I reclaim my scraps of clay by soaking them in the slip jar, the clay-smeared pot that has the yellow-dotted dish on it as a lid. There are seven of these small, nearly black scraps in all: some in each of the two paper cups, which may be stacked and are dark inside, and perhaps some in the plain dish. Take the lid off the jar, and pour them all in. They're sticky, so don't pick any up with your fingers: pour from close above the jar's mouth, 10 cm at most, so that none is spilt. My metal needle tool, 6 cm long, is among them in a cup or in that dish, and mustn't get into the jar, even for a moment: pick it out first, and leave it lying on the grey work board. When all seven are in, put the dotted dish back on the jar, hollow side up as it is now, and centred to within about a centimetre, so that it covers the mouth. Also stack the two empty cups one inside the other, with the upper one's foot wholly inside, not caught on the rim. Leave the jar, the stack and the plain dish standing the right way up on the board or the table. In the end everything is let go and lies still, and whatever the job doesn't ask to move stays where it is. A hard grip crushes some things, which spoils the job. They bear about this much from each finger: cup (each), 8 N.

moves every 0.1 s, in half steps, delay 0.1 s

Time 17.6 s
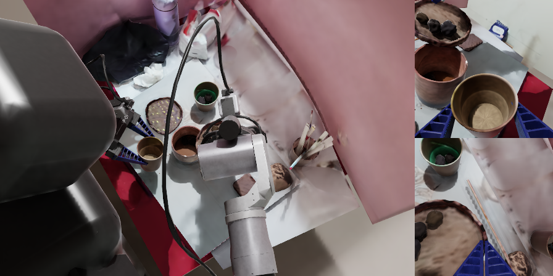C572 R521768336507587548597483516004e518695241 L470774326583536458465476410063e376691369

L483546514533506481500
L488546511515502492500
L496540507507500498500
L500536506
L500522500500500500521
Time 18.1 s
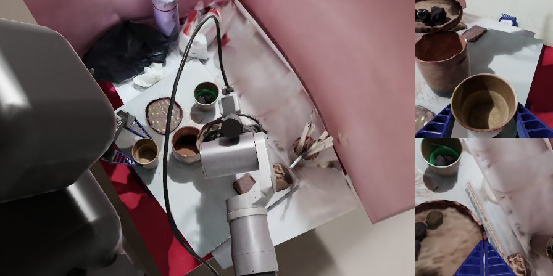C572 R521768337507587548597483517004e518694242 L467784328586534462459501409063e376698360

L498510499500500500521
L500502500500500500513
hold
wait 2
R495490512499490489496 L486484507
R492478525498478477496 L473466513
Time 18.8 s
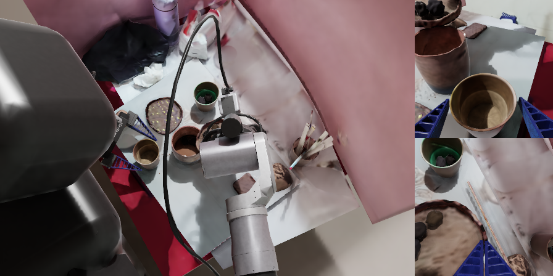C572 R521768337507588548597482518004e518694242 L466785328586534462459501409083e377699359

R485472532501472472496 L472450529500496500500
R486472528501474469496 L483442538500492500500
R482476524502474470496 L524462561500482500500
R479474524504474471496 L561482574498476499500
R477478520505476470496 L581492581500474497500
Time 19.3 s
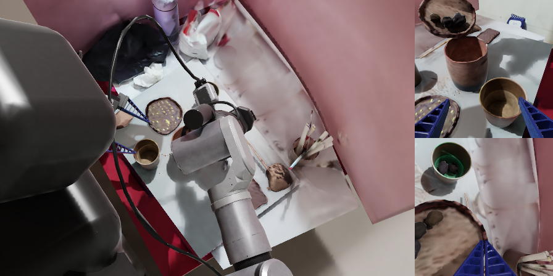C572 R518762344518584551582458539004e518693247 L465776339588535469467500406083e370692363

R473476522506474468496 L581496584501472498500
R470480516508474470496 L581498584500472500500
R470480514509476471496 L581498584501472498500
R464484508511476472496 L575496581501474498500
R462486504511476472496 L569498573500476500500
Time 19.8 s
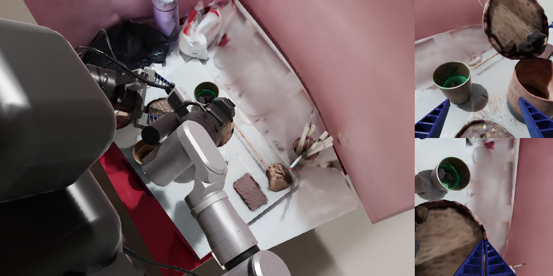C572 R512755348528573562557435550004e517694248 L486776359593534491491500400083e377698361

R460488500512476474496 L548498555500478500500
R462488498514476472496 L531498535501478498500
R464492495514478475496 L510502516500486500500
R467492495512480476496 L503498505
R480498496506488487496 L499498504
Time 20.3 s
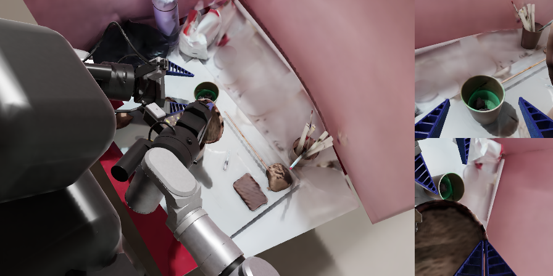C572 R503751349530557577528418550004e515697245 L495776368594534506506501400083e381703355

R491504498e492508488
R501500498e492506491
hold
hold
hold
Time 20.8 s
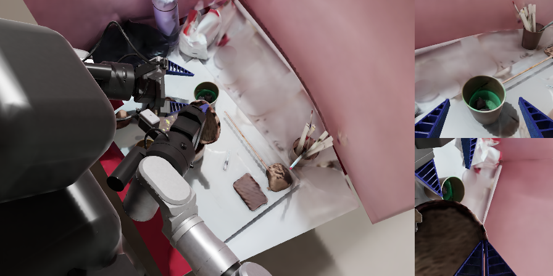C572 R501751349529555579523416550004e514698242 L495775369594534506507500400083e382704355

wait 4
R490498494507490492496 L514516502
R478494489514480483496 L529534504
R469502481516474482496 L534540500500500500495
R470502479517474480496 L530538499500500500495
R474504478517474480496 L527536499499502502495
R473506479517474483496 L525534498499502502495
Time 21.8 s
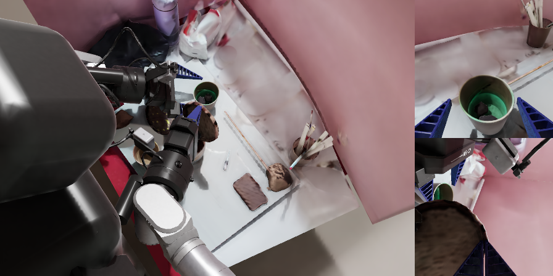C572 R496748346520538590501408538004e514698235 L501783370594534507507500400079e391707355

R477506480517476483496 L514520499500500500495
R480508480516478485496 L504508495500500500495
R483508480515478486496 L501504498502502501495
R483508480517478486496 L501502498500502500495
R484506478520476486496 L501502498500500500495
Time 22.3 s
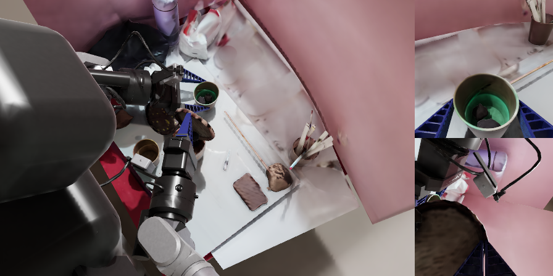C572 R490748342504519598482404519004e515697230 L504786370594534506507500400070e397708354

R488508477523476486496 L500502497500500500495
R491508477523474486496e492508512 L500500497500500500495
R491508477523474486496e487512515 L501500498500500500495
R500510476523478488496 L500500500500500500495
R496510478522478490496
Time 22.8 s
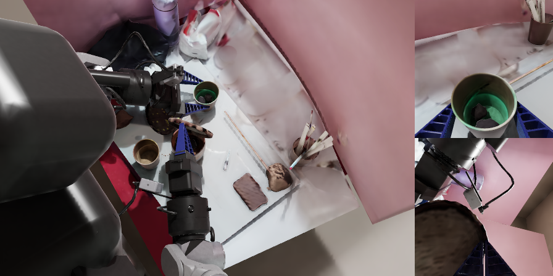C572 R487748336482498598470405492004e514698232 L504786370594534506507500400062e397708354

R501508487511488494496
R503504497e493506496
Re495504490
hold
hold
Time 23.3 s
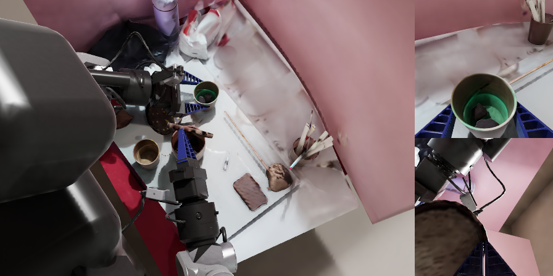C572 R486749334475491596468407483004e511700234 L504786370594534506507500400062e397708354

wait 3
R504492514486514504496
R510484528471528509496
R511466539462540523496
R520468538465542522496
R505466528476530522496
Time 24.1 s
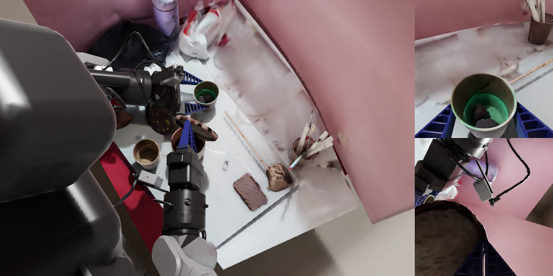C572 R490748339498514599474404513004e512698225 L504786370594534506507500400062e397708354

R520472517479530521496 L500476497
R518484510481526518496 L500476497
R528480511478534523496 L501460498
R520490507481526518496 L500474497
R529486494482536524496 L499450489496500499500
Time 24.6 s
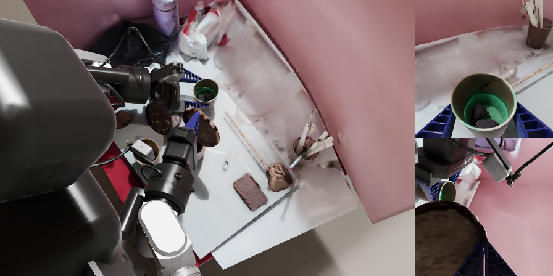C572 R496745342520537591498407538004e506702222 L503781370594534506507500400062e392707355

R555504471474554533496 L496430478492500501500
R558508458477560541496 L495402469487502499500
R560522443479560545496 L494394458483502498500
R556540429482560548496 L490400441477502499500
R553548427489562549496e458518490 L486412427472502499500
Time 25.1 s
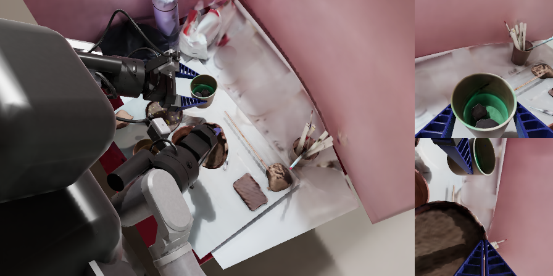C572 R509749332540565565549425545004e501706227 L502762363593537502506489401062e379702356

R543566420494562550496e452518477 L479438411465502501500
R535578417498562551496 L476458400461504503500
R524588417502560549496 L472488391458504506500
R517590422509560548496 L474504390456504505500
R507596424513560546496 L474528393458504503500
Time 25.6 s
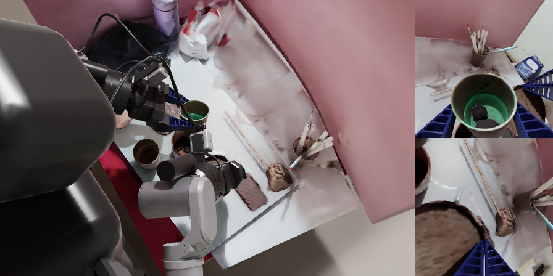C572 R517768312533584543592460506004e492708221 L496752339592537488506457410062e371699353

R506598423515560544496 L475546401462504504500
R501588435519544543496 L477568419469502505500
R500576445521528540496 L481574433475502505500
R506558463514514523496 L485566453483502504500
R508544478505506510496 L492550467490504502500
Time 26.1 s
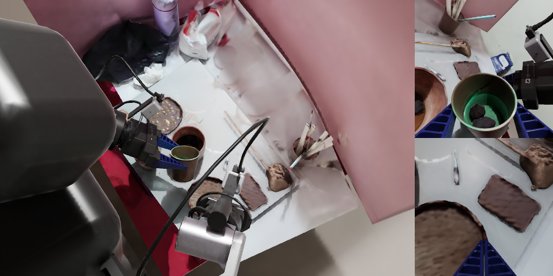C572 R517789298517587547594500467004e485706209 L491765319591534476506433426062e375701354

R501534493 L497524482494502500500
R503530497e491506511 L498508493
R499518502500500500520e489506509
R503506500500502500520
R504502498501502498515
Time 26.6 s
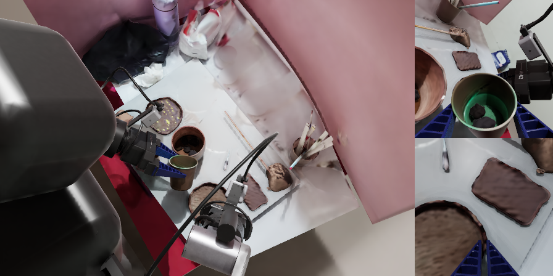C572 R517796296515587548594503466021e484707210 L490770316590534474506431428062e379702355

hold
R500502497
hold
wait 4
R501478498 L505494507480492504500
R503454500 L509490514461486511500
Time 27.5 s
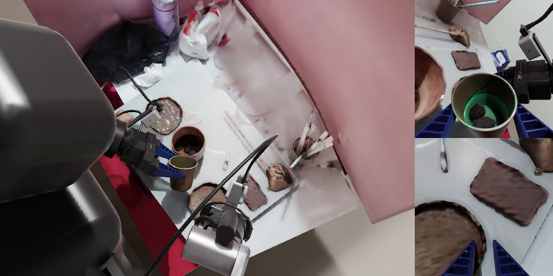C572 R517795296515586548594503465023e483706209 L490769316590534474507428431062e379702356

R513426498507508495540 L509488523453484515500
R520410496512514492540 L510484525449482514500
R530402489517522486540 L510488525447480515500
R539396492523528483540 L507494522446480517500
R535402490523526486536 L506498521447480515500
